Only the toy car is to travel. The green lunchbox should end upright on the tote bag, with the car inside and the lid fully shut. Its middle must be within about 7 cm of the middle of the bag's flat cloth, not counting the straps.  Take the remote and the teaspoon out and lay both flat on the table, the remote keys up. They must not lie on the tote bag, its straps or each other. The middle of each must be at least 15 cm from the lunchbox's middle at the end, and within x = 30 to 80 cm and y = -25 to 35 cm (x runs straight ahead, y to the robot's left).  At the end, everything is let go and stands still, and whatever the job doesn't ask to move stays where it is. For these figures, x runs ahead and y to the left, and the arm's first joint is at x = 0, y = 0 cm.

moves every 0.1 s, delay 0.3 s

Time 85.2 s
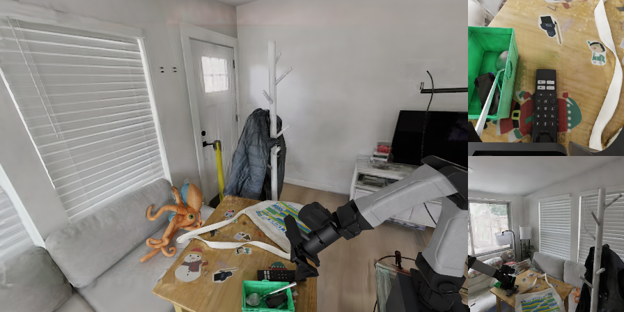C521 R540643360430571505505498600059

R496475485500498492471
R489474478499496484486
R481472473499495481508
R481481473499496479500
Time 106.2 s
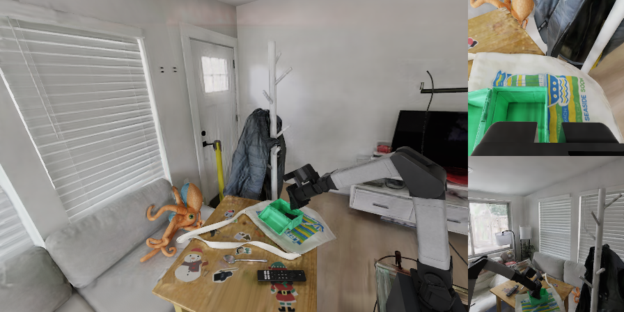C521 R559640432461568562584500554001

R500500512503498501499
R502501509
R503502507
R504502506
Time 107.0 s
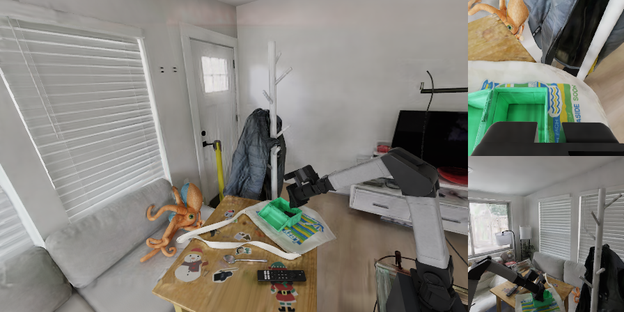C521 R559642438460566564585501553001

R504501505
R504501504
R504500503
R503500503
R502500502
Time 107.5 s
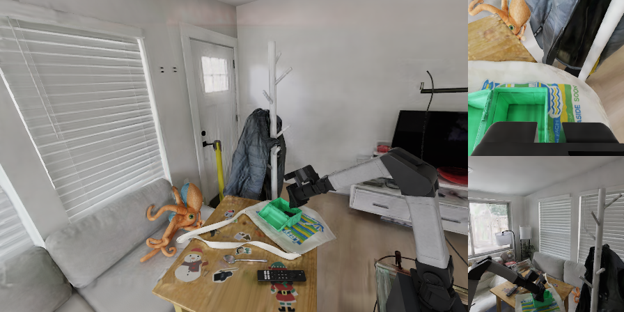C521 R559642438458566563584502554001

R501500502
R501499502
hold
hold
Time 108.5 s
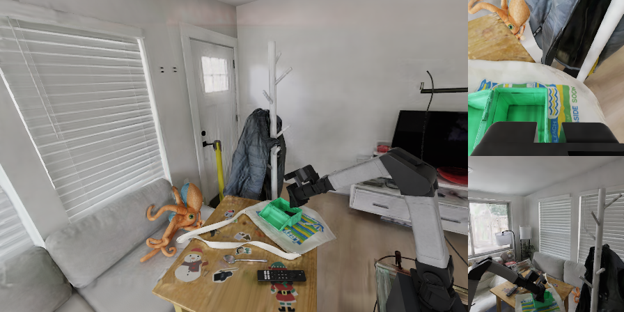C521 R560642439459566563584500555001

R496464500506500506500
R495449500509499509500
R495435500512499511500
R495434499512499511500
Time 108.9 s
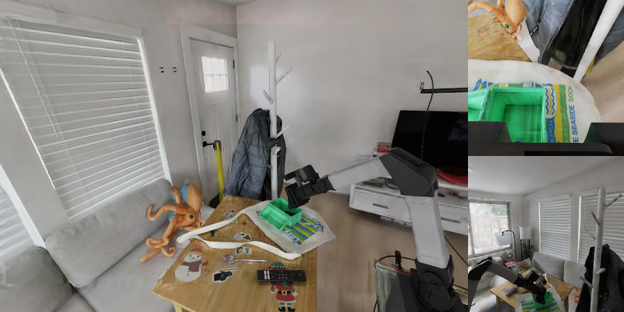C521 R561643439461566564585499553028

R496442497510499510500
R487463488510498503500
R477477479511498496500
R465486466514497489500
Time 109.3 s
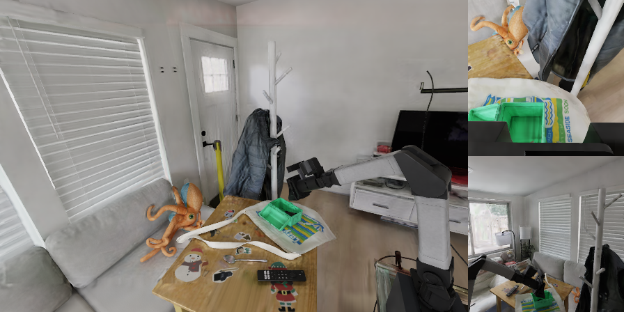C521 R560631440457559569585499553028

R454491456517496484500
R457499455517498483500
R465510459517501482500
R474524466514503483500
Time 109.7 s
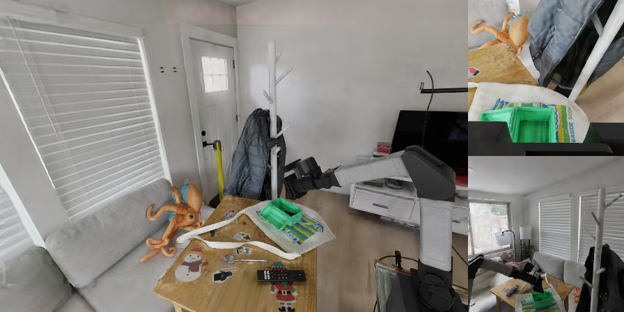C521 R553625434459553574583488555028

R480531469511503485500
R484532471509503488500
R485531472508502490500
R488525476506501493500
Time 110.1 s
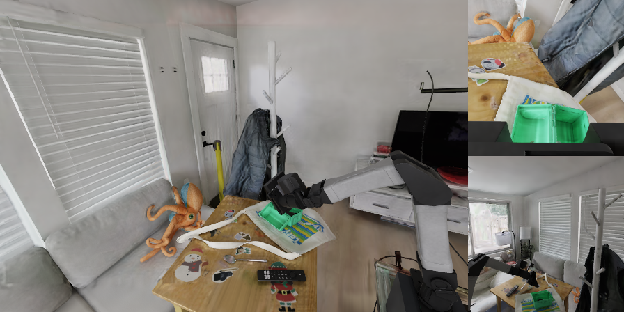C521 R539629421465547581576464554028

R492519480504500495500
R496509488503500498500
R498504491
R498503492
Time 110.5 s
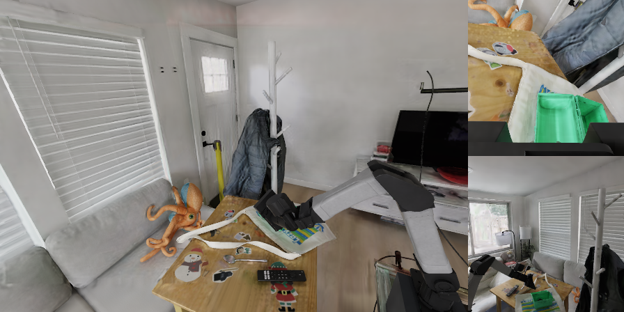C521 R533639414471544585572452549028

R497504491
R496505490
R496505490499497500500
R497506491
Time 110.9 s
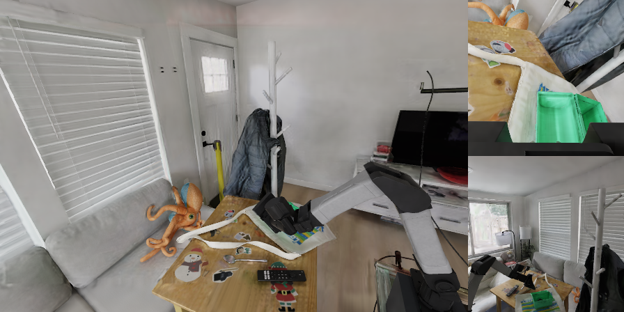C521 R534639413474541587573449546028

R499506494
R500504497
R500502499
R499502499
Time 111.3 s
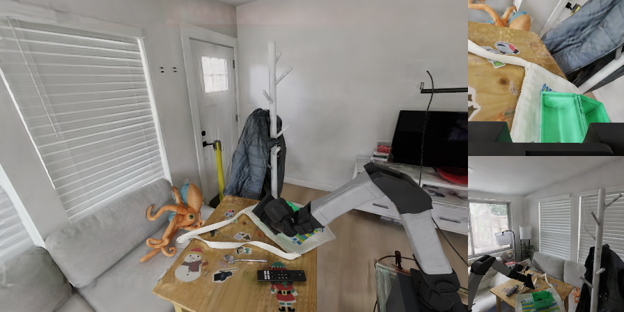C521 R533640412472541587572449547028

hold
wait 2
R497504505499499502500
R495508511
R497514516498499501500
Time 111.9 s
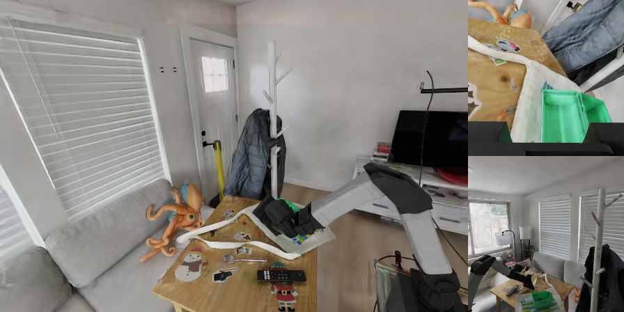C521 R533640411472542586572449548028

R498517519
R502514520
R503510517
R503506512
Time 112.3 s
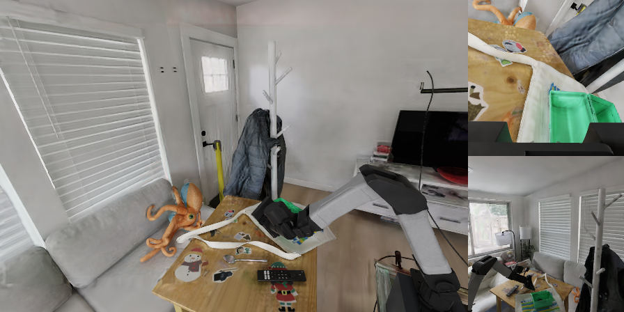C521 R531644412469543585572451550028

R505505509
R506505507
R507504507
R506502507
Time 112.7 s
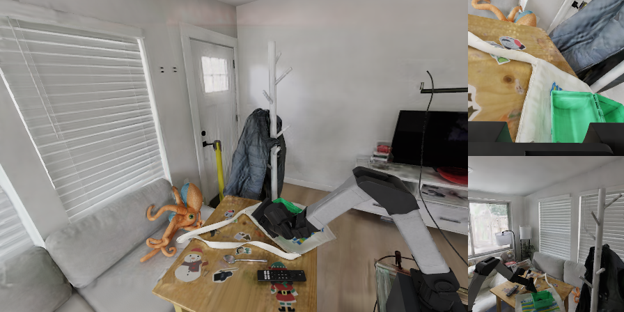C521 R530648415468542585572453551028

R505501507
R505501507
R505501507
R505500506
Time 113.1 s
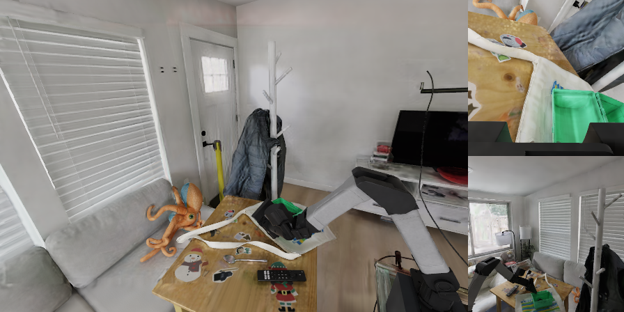C521 R531649415468543585572453551028

R502500503
hold
hold
hold
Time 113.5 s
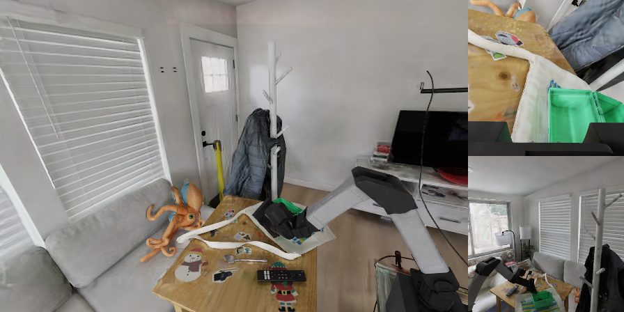C521 R532649417469543585572452550028

R499499500500500501472
R499498500500500501472
R500499500500500501488
hold
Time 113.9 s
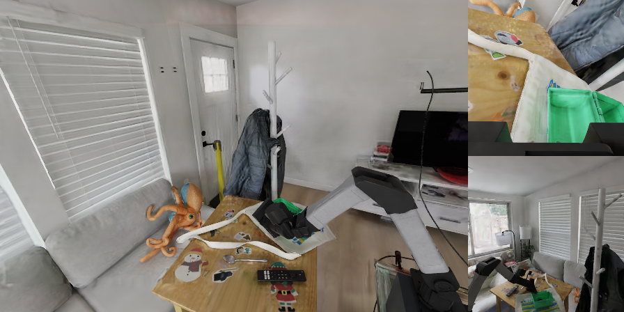C521 R532649417469543585572452550028

R499497499497500505500
R497494498494500510500
R495487496488501518497
R493479495483501526497
